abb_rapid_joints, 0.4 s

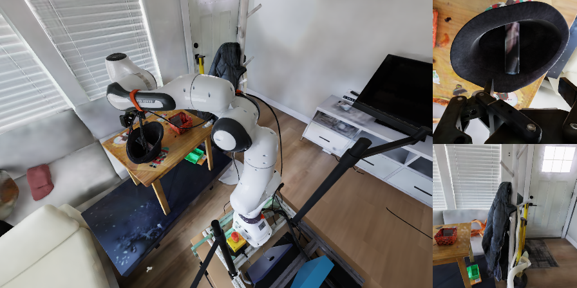R joints 3 9 25 -89 -6 108 -1, 588 280 782, 18 8 -98, -51 86 -2, 86. Camera -175 331 1330, 55 -39 -73, -58 -81 0
MoveAbsJ [3.3,8.6,24.8,-89.4,-5.8,108.2,-0.5], vmax, fine, tool0;
g_MoveTo 86.5;

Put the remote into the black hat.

MoveAbsJ [3.9,10.3,24.8,-88.0,-7.6,108.3,0.4], vmax, fine, tool0;
g_MoveTo 87.0;
